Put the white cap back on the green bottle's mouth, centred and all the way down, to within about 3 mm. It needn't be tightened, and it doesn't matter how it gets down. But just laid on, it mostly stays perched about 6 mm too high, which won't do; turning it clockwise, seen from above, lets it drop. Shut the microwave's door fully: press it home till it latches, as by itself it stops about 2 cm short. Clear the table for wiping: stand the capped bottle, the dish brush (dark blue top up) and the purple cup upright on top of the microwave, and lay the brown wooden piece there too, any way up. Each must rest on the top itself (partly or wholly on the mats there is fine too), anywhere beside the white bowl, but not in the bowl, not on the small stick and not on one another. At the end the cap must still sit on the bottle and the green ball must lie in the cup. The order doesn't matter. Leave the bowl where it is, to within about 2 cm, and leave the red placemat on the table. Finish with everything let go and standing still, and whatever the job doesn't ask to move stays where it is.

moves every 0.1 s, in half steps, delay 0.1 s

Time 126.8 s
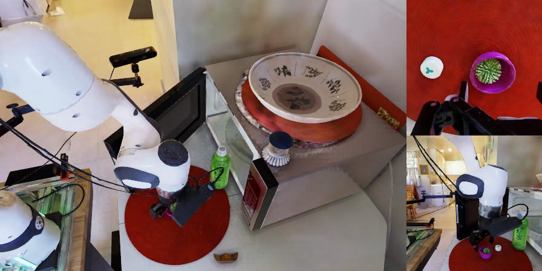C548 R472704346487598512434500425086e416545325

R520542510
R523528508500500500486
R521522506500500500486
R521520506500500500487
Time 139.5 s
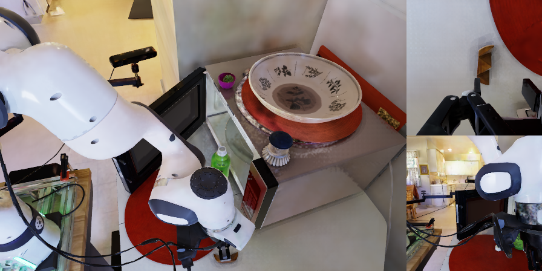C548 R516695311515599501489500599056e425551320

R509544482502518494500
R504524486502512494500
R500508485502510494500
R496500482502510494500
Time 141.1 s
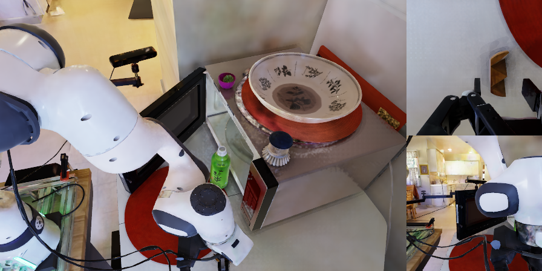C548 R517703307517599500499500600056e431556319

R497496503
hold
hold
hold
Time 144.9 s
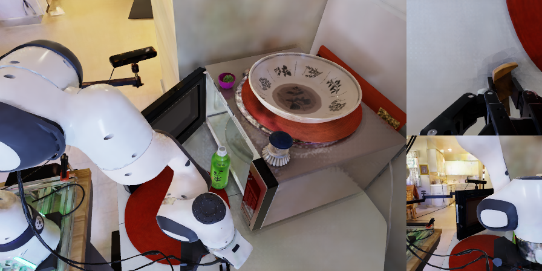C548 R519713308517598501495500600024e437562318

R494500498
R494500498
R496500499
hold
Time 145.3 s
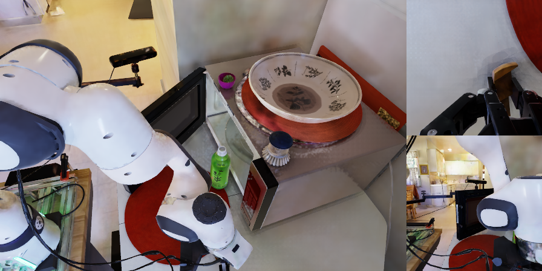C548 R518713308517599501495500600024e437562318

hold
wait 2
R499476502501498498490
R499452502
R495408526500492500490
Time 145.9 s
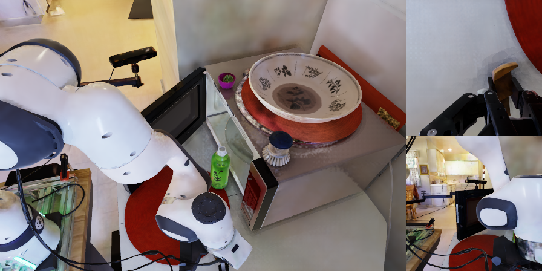C548 R518712308517599501496500600024e436560318

R487374546500486500490
R480352575500482500490
R472344596500478500490
R466350609500474500490
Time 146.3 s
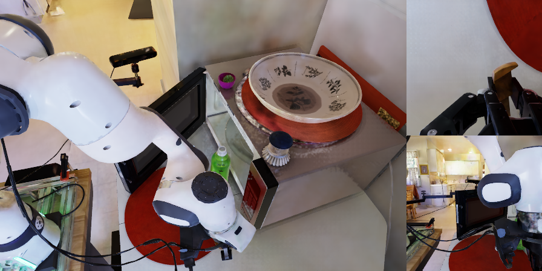C548 R518695315517598503490499599024e426552321

R466358611498472499490
R470368610498470499490
R476374610496470499490
R482378613496468499490
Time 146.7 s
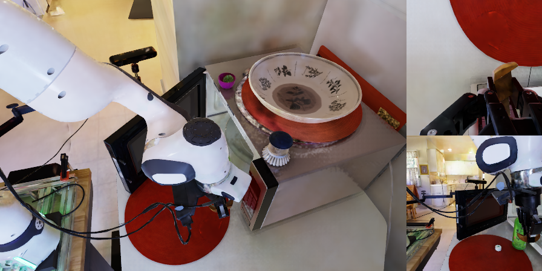C548 R513673334516599506476498597024e409541322

R487380617497466497490
R496382623497464497490
R505382628497464497490
R512384630497462497490
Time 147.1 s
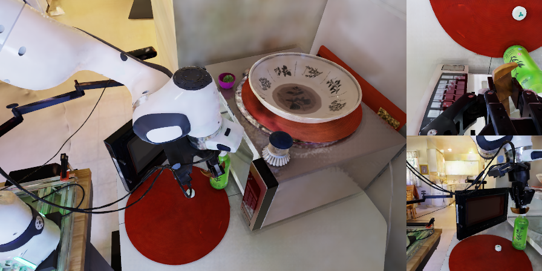C548 R508655353515598509460498592024e397537321

R520386634497460497490
R525392637495460496490
R528396640495458496490
R533404646495458496490
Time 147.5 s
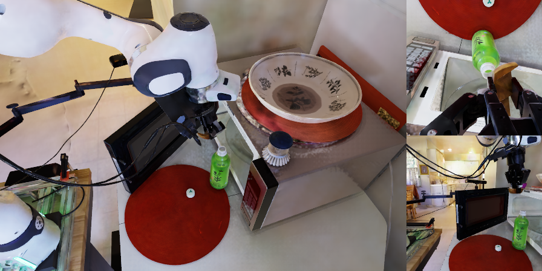C548 R506638374513598512444497583024e393536322

R538410651497458497490
R546426658497460497490
R554438666496460499490
R560456676496462499490
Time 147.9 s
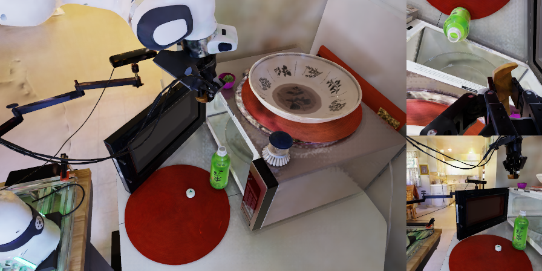C548 R504622396512598515430498571024e395537327

R564468683496464499490
R569488689496466499490
R570504691497466497490
R572532683497470497490
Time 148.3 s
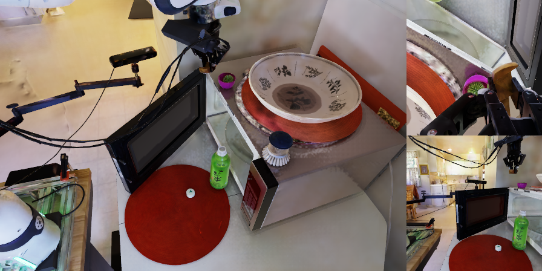C548 R506615421509598516419498559024e405543337

R573556675497472497490
R568578639499478498490
R564590607499482498490
R557586565499486498490
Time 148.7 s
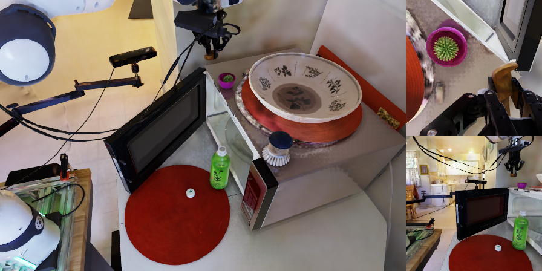C548 R509621445507599516413498549024e417555351

R549572534499490498490
R543552518501492496490
R538538512502494494490
R536530512504494495490
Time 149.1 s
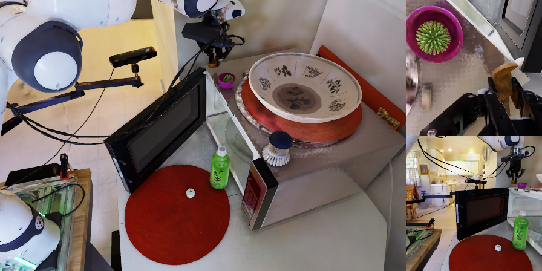C548 R511631450505599514411498546024e422562356

R535530509504496495490
R533532509504496495490
R533534509504496495490
R531532508504496495490
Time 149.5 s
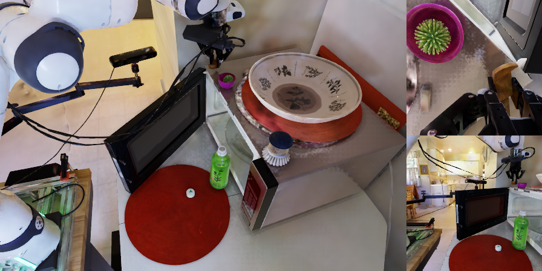C548 R512633450505599515411498545024e422563357

R531528506504496495490
R529524506502496494490
R529522506502496494490
R529520506502496494490
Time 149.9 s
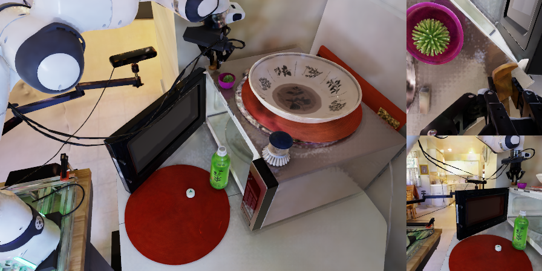C548 R512634450505599515411498545024e422563357

R529520506504496495490
R526518505503496497490
R520514503
R512506503
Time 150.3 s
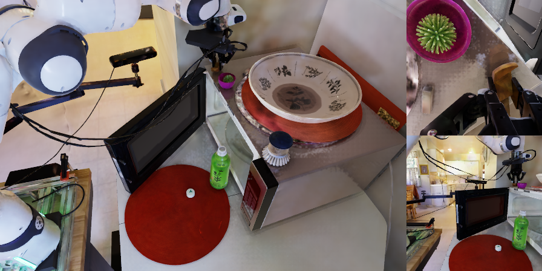C548 R514636450507599515410499544024e423564357

R507496506
R502492507
R501492504
R499496502
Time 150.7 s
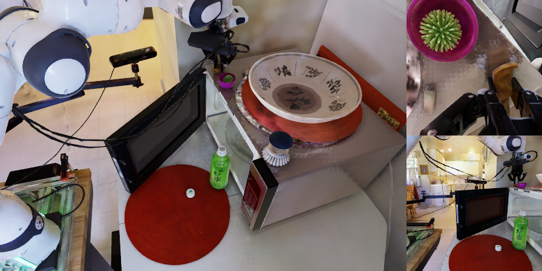C548 R516637451507598516410499544024e424565357

hold
R499502498
R497504497
R497502497
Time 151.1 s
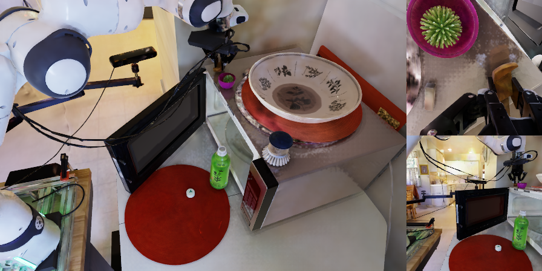C548 R516636451507598517410499544024e424565357

R497500497
hold
hold
hold
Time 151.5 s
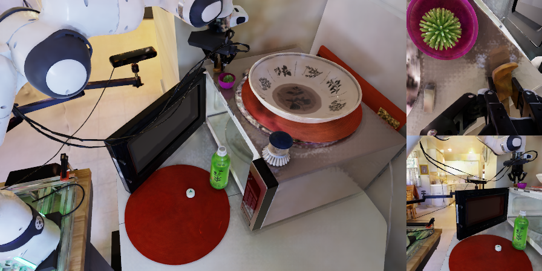C548 R516637451507598516410499544024e425566357

hold
hold
R500500500500500500525
R500500500500500500525
R500500500500500500525
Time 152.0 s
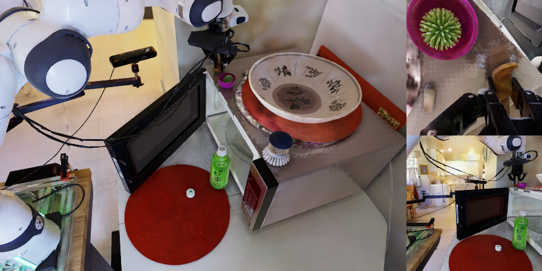C548 R516637451507598516410499544028e425566357

R500500500500500500516
hold
hold
hold
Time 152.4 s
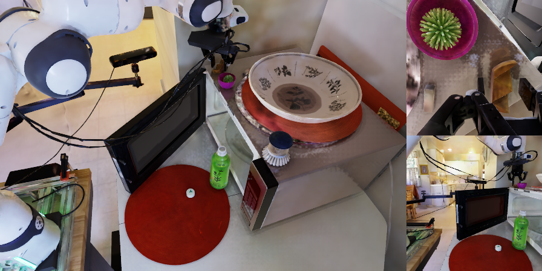C548 R516637451507598516410499544049e425566357

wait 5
R497476495
R496450491
R494424476502500499504
R492404461505500497500
R491408419510500494511
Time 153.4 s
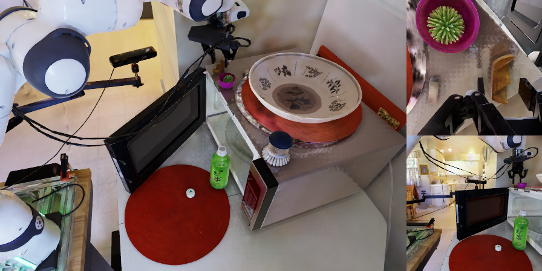C548 R516631451508598517410500544050e424564356

R489420381514500495507
R483452340520502495512
R475478317525502492506
R465506302529502491512
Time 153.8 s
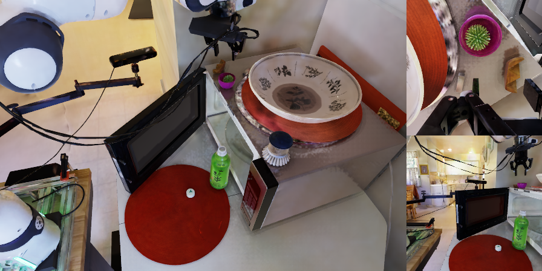C548 R520618437512597522410501544062e418554346

R453524299530504489506
R446544301533506486512
R441554306533506484506
R438572317532506482513
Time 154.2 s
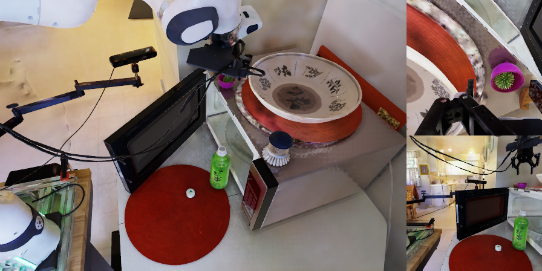C548 R520620410517591537410499543074e406541331

R438584326532508482506
R441596345528510483510
R443602360525510484505
R449608376523510485505
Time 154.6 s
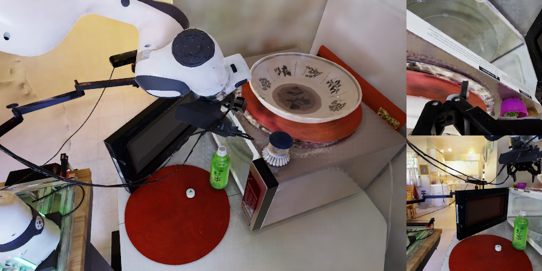C548 R515631387523582553410498543086e395536323

R452610387521510485500
R458620395518510486500
R463630401518510488500
R472640420515508492500
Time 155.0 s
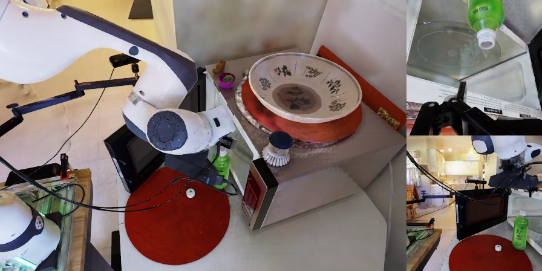C548 R511647373530572563410499544088e396536321

R481646439514508493500
R494630469509506496500
R502614494507506498500
R508580508504506501500
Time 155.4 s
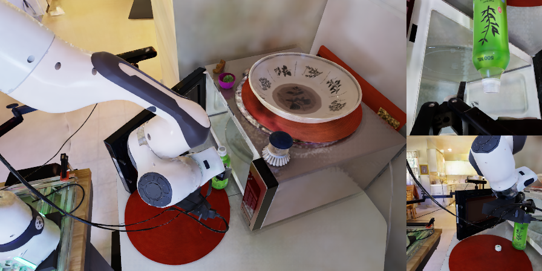C548 R509666366534565568411500545088e405539322

R513552514502508501500
R509528506500508500500
R502516499500508500500
R494510490498508499500
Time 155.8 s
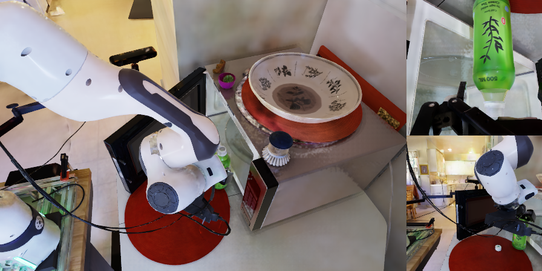C548 R511673369534564569410499545088e413543324

R491510487498508501500
R489512487498508501500
R489512487498508501500
R487512486498506501500
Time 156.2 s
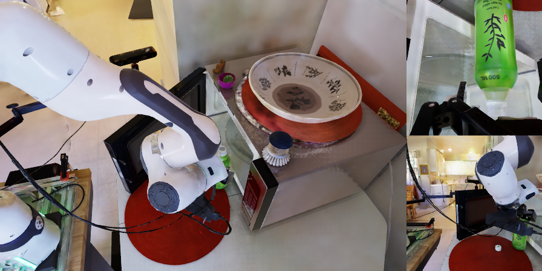C548 R512673369535563569411500546088e413543324

R485512488
R486510492
R491504495
R496498499
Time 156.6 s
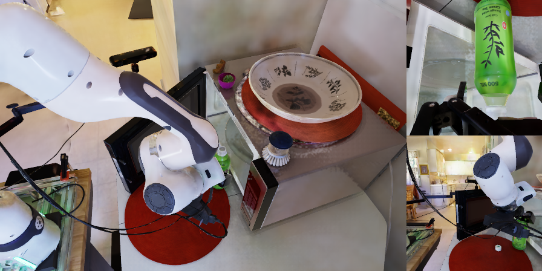C548 R510675368536564568412499547088e413543324

R500494500
R500494500
R500494500
R500494500
R500494500
R500494500
R500494500
R500494500
hold
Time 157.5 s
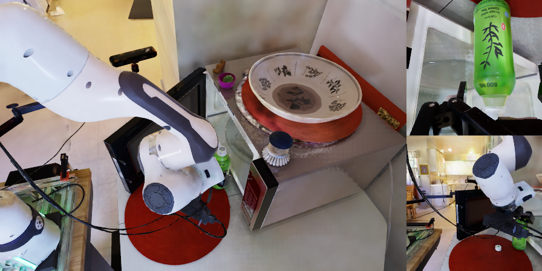C548 R510674368536564568412500547088e413543324

hold
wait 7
R508512510
R515522523
R525536538
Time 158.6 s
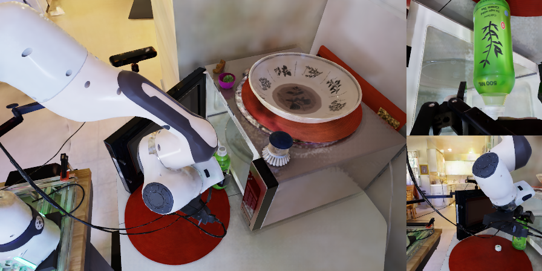C548 R510674368536564568412499547088e413543324

R535552547
R542564551
R548570550
R546568546
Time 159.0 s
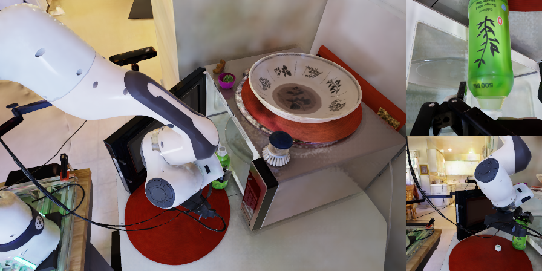C548 R511677374536563569412499548088e416545326

R543560539
R538548529
R534538522
R527528514
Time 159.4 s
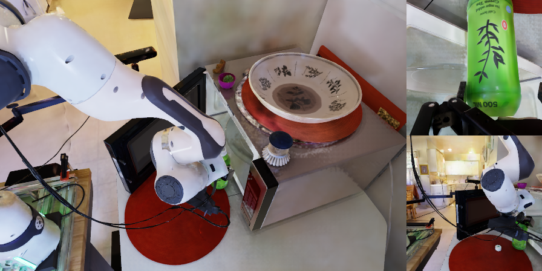C548 R514682378536563569412498547088e421549329

R524524511
R523522508496500499494
R520522510496500499494
R520522510496500499494
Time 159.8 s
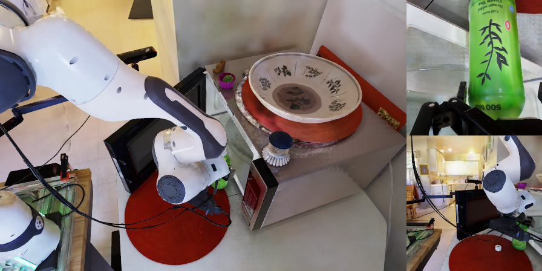C548 R515683379536564568412499548085e422550329

R516522509
R513520506
R508512500
R505504495
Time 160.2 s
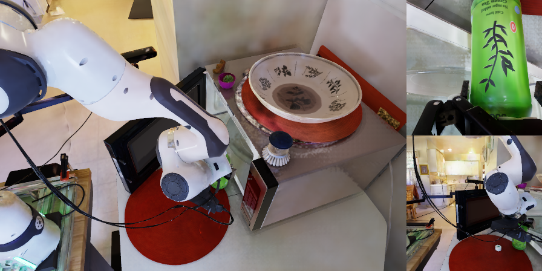C548 R517686380536565567412499547082e424552331

R502496494
R499492498
R496492499
R496492501502500501460
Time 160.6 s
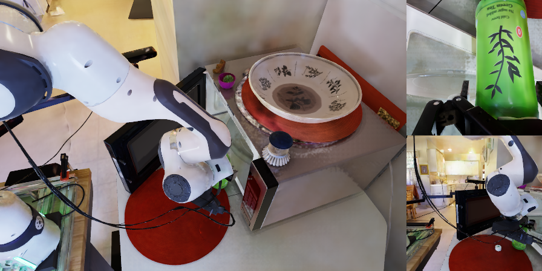C548 R518687380536565567412500548082e425553331

R496492501502500501460
R496492501502500501460
R496492501502500501460
R494494500502500501460
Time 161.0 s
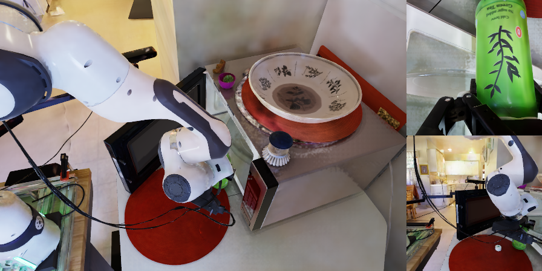C548 R518686380536565567412500548065e425553331

R494494500502500501460
R494494500502500501460
R494494500
R494496500
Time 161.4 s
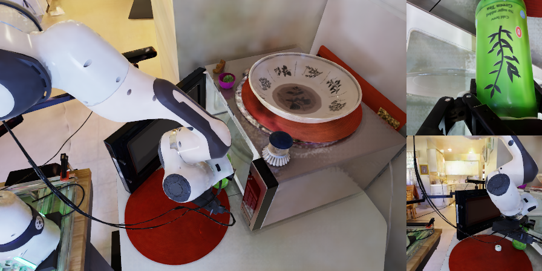C548 R518686380536565567412500548065e425552331

R494496500
R494498500
R496500501
hold
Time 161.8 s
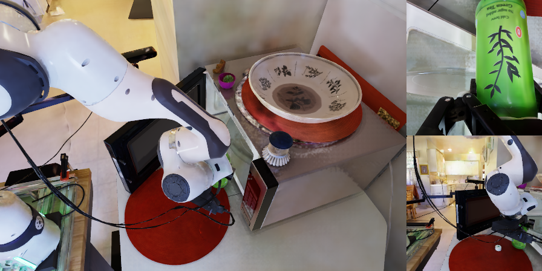C548 R517686380536564567412500548065e425552331

hold
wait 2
R501476498
R501454498
R489430480
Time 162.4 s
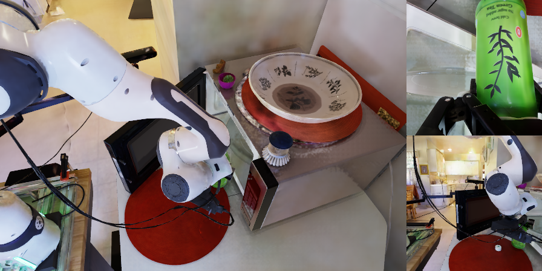C548 R517685380536564568412499548065e424551331

R475416462
R447420421
R425426388
R405444362
